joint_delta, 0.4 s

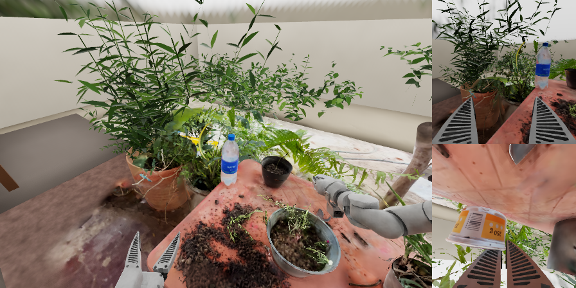R joints 36 -64 -147 -91 -83 -34 30, 667 -458 87, 88 -15 -45, 10 99 -14, 8. L joints 112 1 3 -121 3 -23 3, 358 209 136, 99 0 -14, 0 -100 0, 119. Base. Camera 50 24 685, 84 0 -54, 0 -100 0

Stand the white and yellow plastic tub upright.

R488496499489472474492497
